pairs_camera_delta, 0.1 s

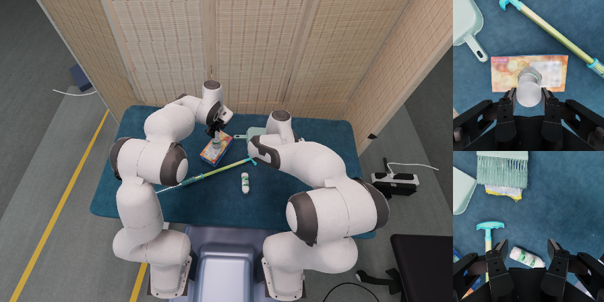R 199 41 1178, 0 53 85, 46 75 -47, 57. L -57 -95 1263, 0 52 85, -54 72 -44, 36. Camera 1208, 0 -52 -86

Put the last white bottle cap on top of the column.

R: position x=+0 y=+0 z=+0 rotation rx=-0.1 ry=+0.0 rz=+0.0 grip=+1 | L: position x=+0 y=+0 z=-2 rotation rx=+0.1 ry=+0.0 rz=+0.1 grip=-36
